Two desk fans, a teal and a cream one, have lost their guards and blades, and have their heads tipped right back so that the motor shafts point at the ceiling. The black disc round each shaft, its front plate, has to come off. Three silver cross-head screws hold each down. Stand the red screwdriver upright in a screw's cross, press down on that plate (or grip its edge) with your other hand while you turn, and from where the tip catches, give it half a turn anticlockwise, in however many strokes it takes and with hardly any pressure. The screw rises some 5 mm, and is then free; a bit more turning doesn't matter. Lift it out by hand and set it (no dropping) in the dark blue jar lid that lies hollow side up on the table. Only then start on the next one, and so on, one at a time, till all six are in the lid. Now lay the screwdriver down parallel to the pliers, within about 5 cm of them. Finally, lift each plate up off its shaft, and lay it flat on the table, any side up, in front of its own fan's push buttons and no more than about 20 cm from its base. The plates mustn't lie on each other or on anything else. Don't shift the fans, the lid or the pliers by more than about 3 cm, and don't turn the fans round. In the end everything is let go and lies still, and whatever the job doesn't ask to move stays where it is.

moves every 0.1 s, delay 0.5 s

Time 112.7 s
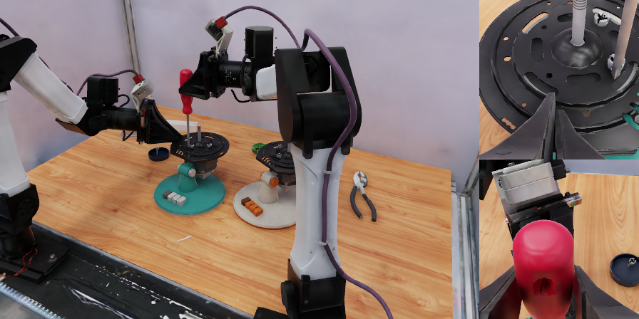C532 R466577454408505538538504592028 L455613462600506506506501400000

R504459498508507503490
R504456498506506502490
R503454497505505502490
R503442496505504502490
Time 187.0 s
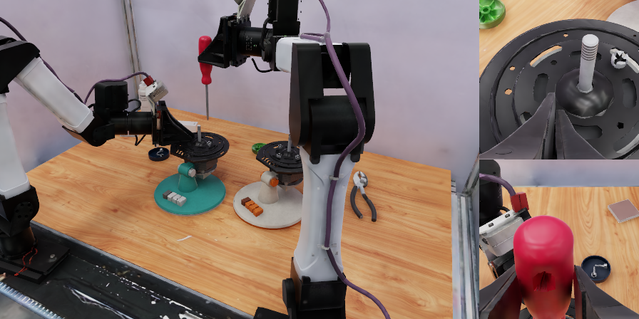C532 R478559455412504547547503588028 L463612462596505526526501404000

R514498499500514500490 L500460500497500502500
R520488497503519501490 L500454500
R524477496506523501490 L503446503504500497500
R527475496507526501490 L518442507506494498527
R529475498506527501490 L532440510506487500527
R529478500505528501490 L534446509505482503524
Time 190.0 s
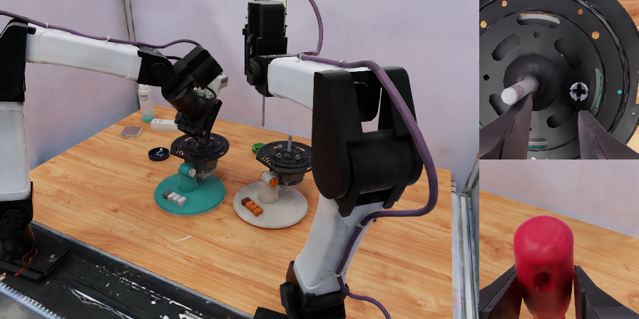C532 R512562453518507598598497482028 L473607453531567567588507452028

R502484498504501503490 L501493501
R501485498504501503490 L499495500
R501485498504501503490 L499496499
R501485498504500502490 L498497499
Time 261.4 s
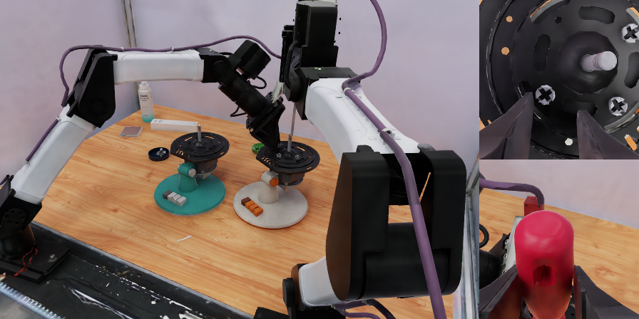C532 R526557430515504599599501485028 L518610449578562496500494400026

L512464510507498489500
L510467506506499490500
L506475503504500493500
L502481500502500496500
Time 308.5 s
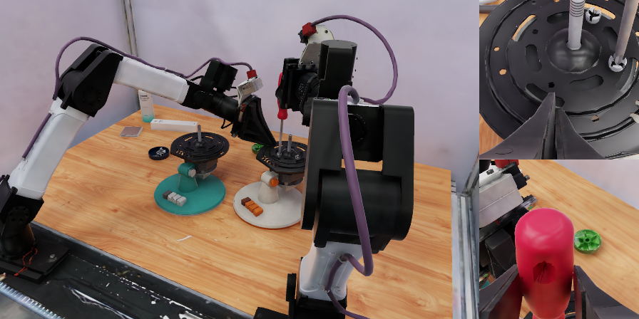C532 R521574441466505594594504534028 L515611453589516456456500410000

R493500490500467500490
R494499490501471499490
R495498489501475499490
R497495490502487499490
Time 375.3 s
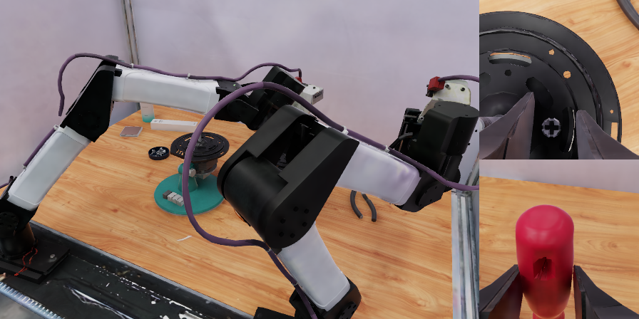C532 R581587408531503595595503469028 L531610438566547558566500425021

L500498501
L501496501
L501494501
L501491501501500498500
L502488501
L502485501
L502485501
L503482502501500497500
L503479502501500496500
L503479502501500496500
L504477502501500496500
L504474502502500495500
L504474502502500495500
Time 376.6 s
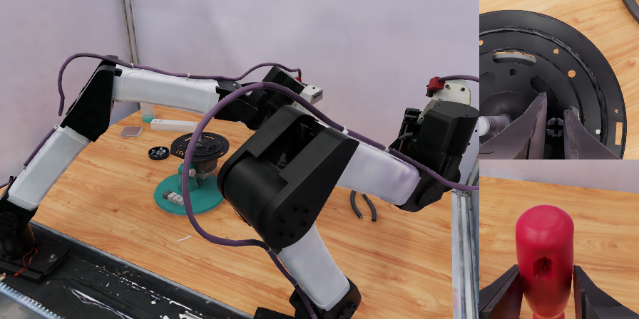C532 R581587408531503595595503469028 L531610438566548558566500425010

L505474503502500495500
L505474503502500495500
L505474503502500495500
L506474503502499494500
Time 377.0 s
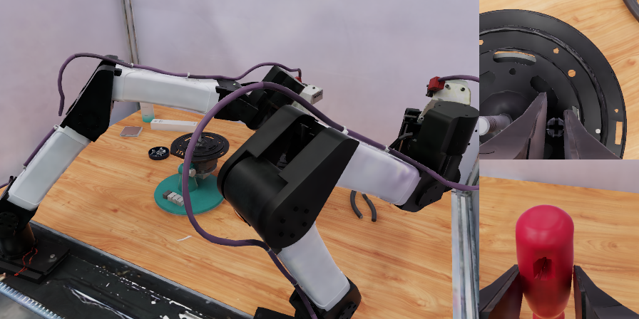C532 R581587408531503595595503469028 L530610438566549558566501425010

L506475503502499494500
L506474503502499494500
L507475503502499493500
L507475503502499493500
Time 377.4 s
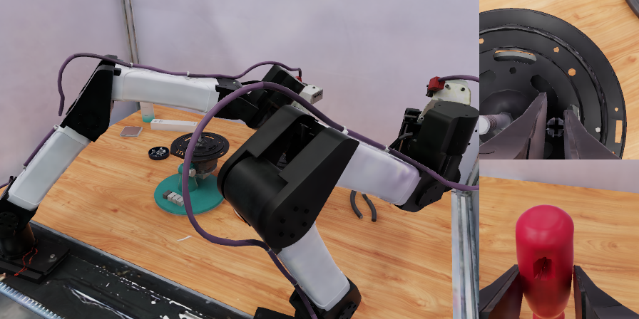C532 R581587408531503595595503469028 L530610438565549557566501425010

L507475504502499493500
L507475504502499493500
L507477503502499494500
L507484503502500494500
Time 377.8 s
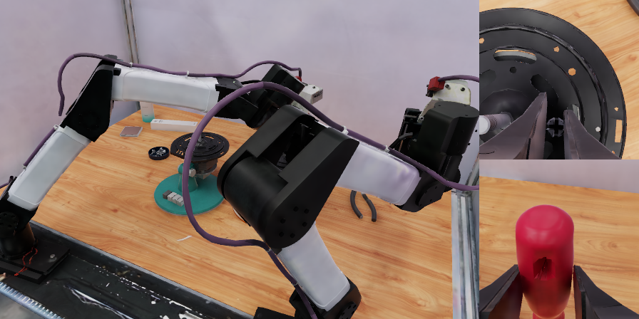C532 R581587408531503595595503469028 L530609438565550557566501425010

L507487503502500494500
L506493499501501495500
L505504493
L503514489498503502500
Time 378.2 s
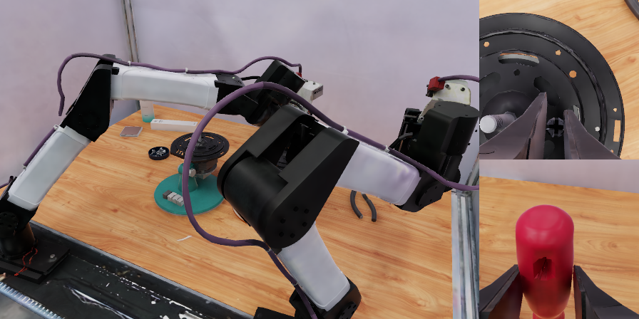C532 R581587408531503595595503469028 L530607438565549558566501425010

L500522489498503504500
L499526489497503505500
L498529489497503506500
L498529489497503506500
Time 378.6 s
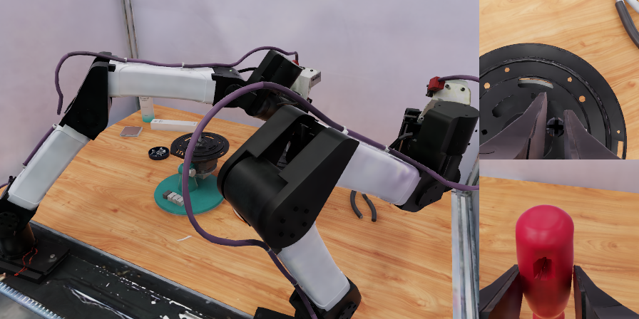C532 R581587408531503595595503469028 L531600442567542561568498427010

L499527488497503505500
L499528488497503506500
L498528488497503506500
L499523489497503505500
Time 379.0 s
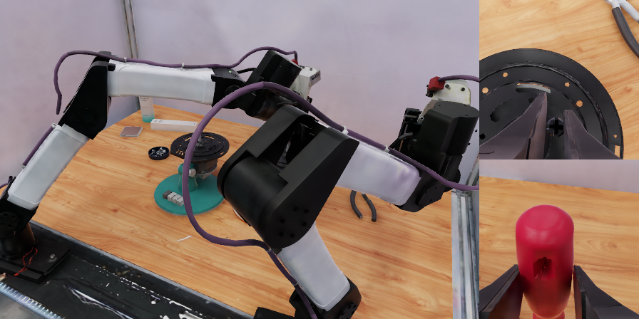C532 R581587408531503595595503469028 L531602442567542561568499427010

L499522490497503505500
L499518490498503504500
L500515490498503504500
L501512489498503503500
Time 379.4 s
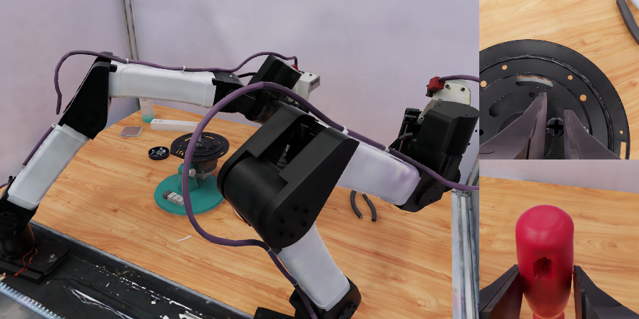C532 R581587408531503595595503469028 L530604441566543561568499427010

L501509490498503503500
L501509490498503503500
L501506491498503502500
L501503490498503502500
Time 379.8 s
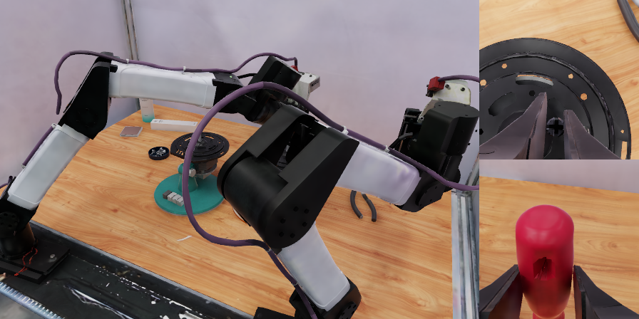C532 R581587408531503595595503469028 L530604441566543561568499427010

L501503490498503502500
L502500490498503502500
L502499490498503502500
L501501490498503502500
L500507490498503503500
L498512489498503505500
L498512489498503505500
L498513489498503505500
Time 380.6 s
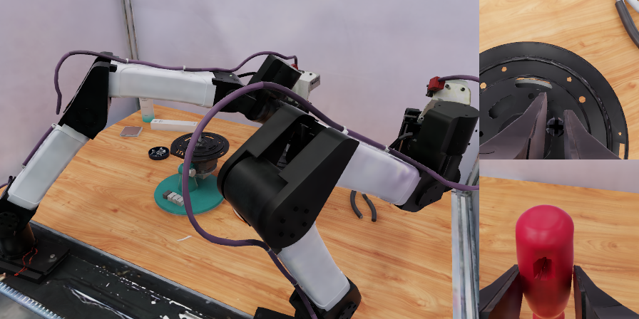C532 R581587408531503595595503469028 L531602442567542561568498427010

L498513490498503505500
L498512491498503504500
L499511491498502504500
L500509492498502503500
L500508493498502502500
L501506496
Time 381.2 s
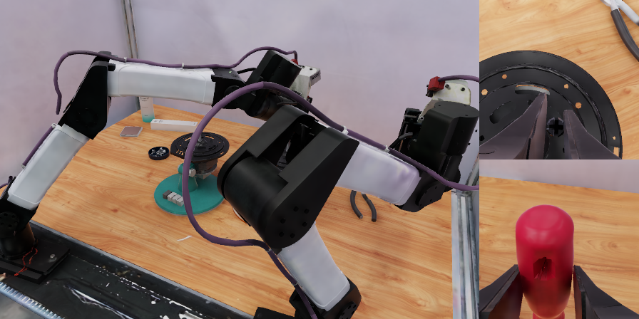C532 R581587408531503595595503469028 L531601442567542562568498427010

L501504499
L501503501
L500503501
L500503502
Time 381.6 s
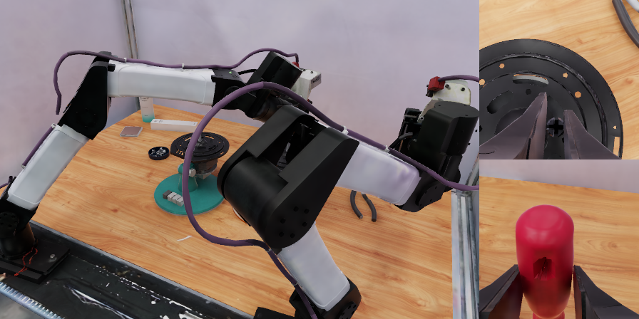C532 R581587408531503595595503469028 L531602440567544560567499426010

L500503502
L500502502
L500502502
L501502501
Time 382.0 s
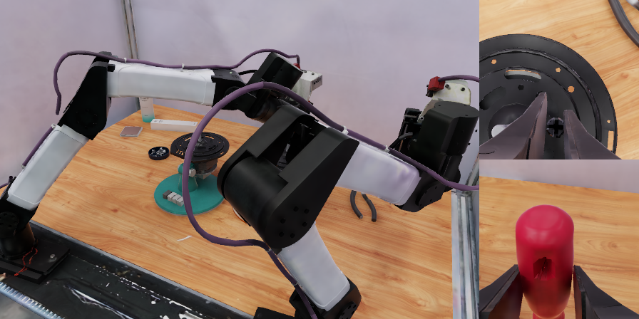C532 R581587408531503595595503469028 L531602439567545559566499425010

hold
hold
hold
L501491501500500501500
L501482501499500503500
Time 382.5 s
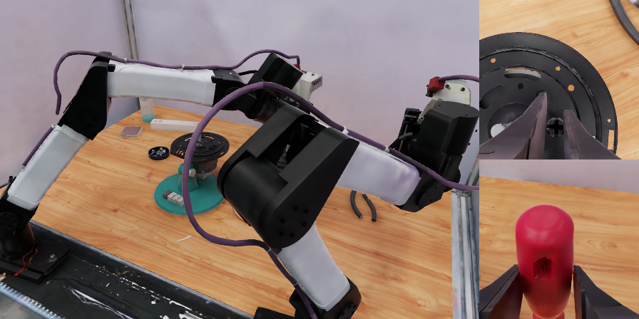C532 R581587408531503595595503469028 L531603439567545559566499425010

L501469501500500502500
L500466500
L481472497499504508500
L465476495497507513500
L454492503496510516500
L447489512496511514500
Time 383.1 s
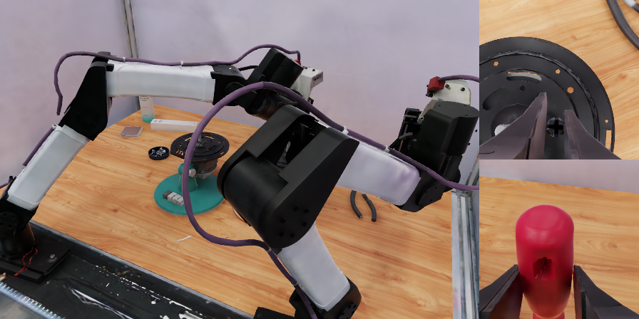C532 R581587408531503595595503469028 L532595439568543559566498425010

L449481520498510509500
L452483524499510507500
L459492523499511506500
L461504521498513508500
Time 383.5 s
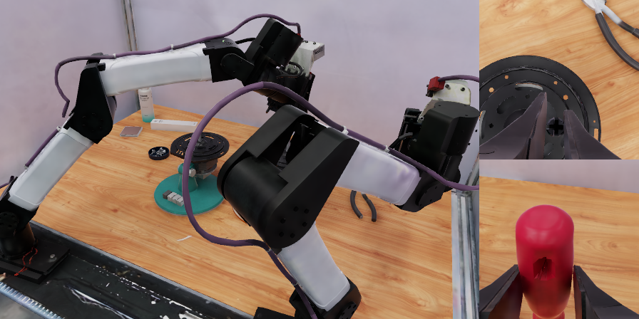C532 R581587408531503595595503469028 L528589438568549555563500422010

L473505514499510506500
L473502516499510505500
L470499515499511505500
L463498520499512505500
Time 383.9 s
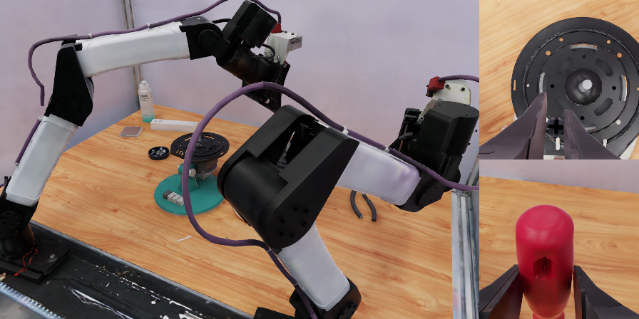C532 R581587408531503595595503469028 L513584447567554550559502419010

L469495516499510504500
L467497517499510504500
L468500514499511505500
L464505515498513506500
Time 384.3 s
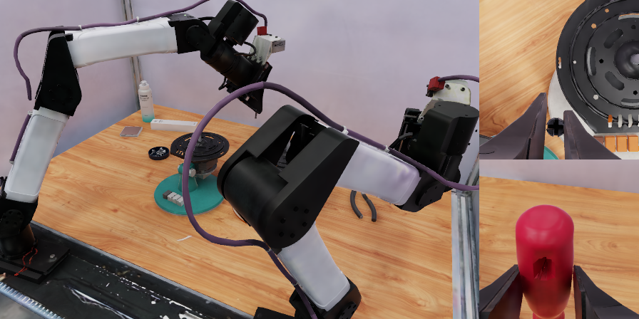C532 R581587408531503595595503469028 L505588453567560543553503415010

L459507519498512507500
L457508522498512507500
L460509517497512506500
L462511514497513506500
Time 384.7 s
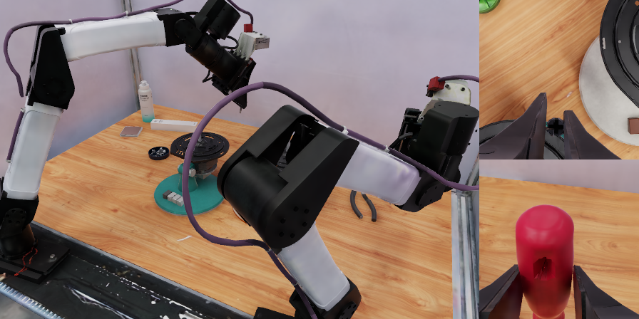C532 R581587408531503595595503469028 L496588461567563539548503412010

L462513512497513506500
L465513510497513505500
L464516511497512505500
L465518511497512505500
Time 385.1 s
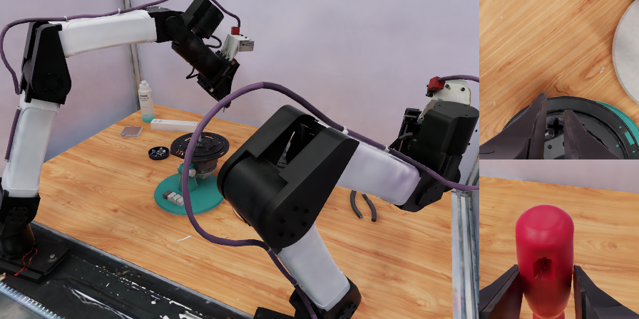C532 R581587408531503595595503469028 L485591471565568534542504410010

L469518508497512504500
L469522508497511504500
L469528508496511504500
L472528507496510504500
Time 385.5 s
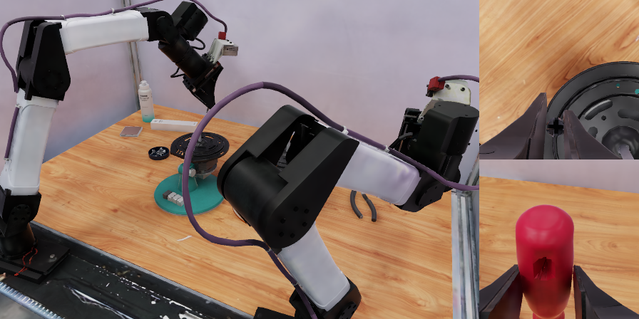C532 R581587408531503595595503469028 L475596478564572528536504407010

L472529509496510504500
L472534509496510504500
L476537506495510504500
L474544506493509504500
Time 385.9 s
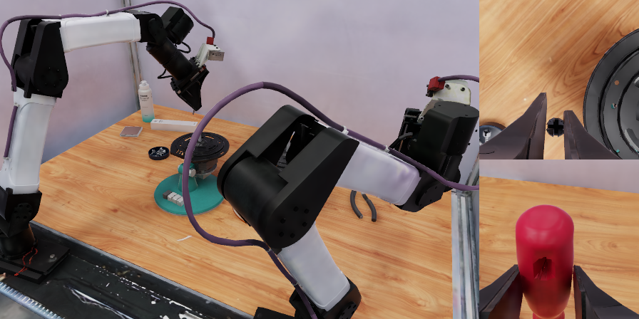C532 R581587408531503595595503469028 L465601484563574524530505405010

L474544509494509504500
L477539508495509503500
L475539509495509503500
L477538508495509502500
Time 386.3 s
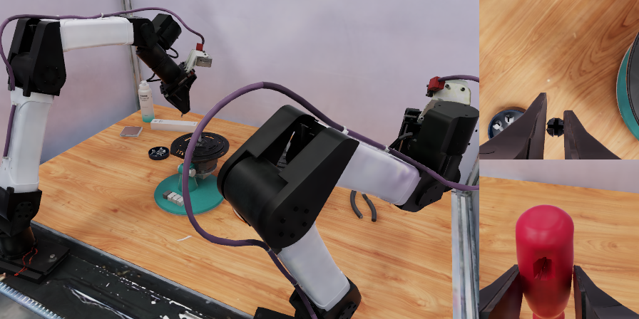C532 R581587408531503595595503469028 L456606489561576521526506404010

L478537507495508501500
L484530502495507501500
L488527501495507500500
L492522500496507500500
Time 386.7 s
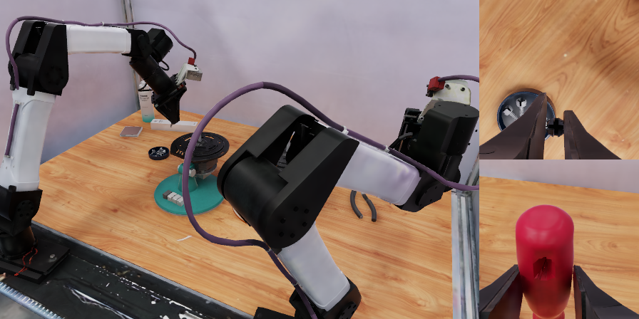C532 R581587408531503595595503469028 L448616493559579517522505403010

L492522500496506500500
L491521501495505500500
L491519500495505499500
L493518499495504499500
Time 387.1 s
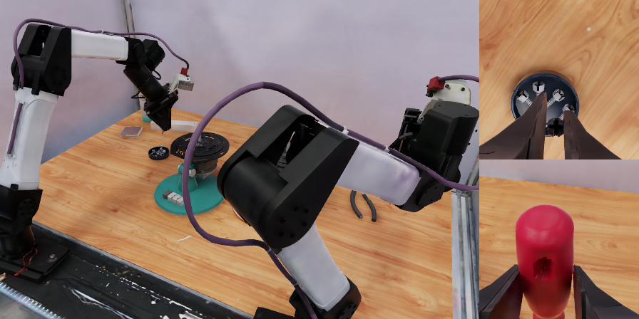C532 R581587408531503595595503469028 L442623497557581514518504402010

L494515499496504499500
L495514498496504499500
L495514498496504499500
L496514498495504499500
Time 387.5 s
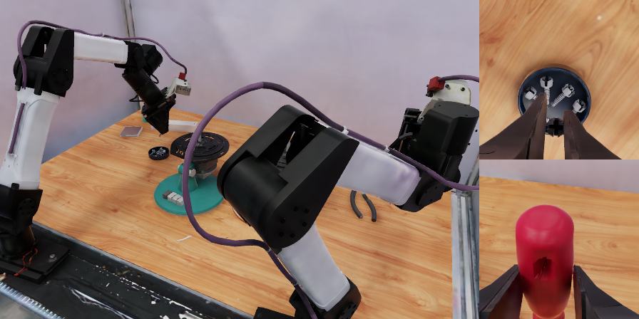C532 R581587408531503595595503469028 L439627499556582512516504401010

L498513497495503499500
L499510496495503498500
L501507495496503498500
L501505496496503498500
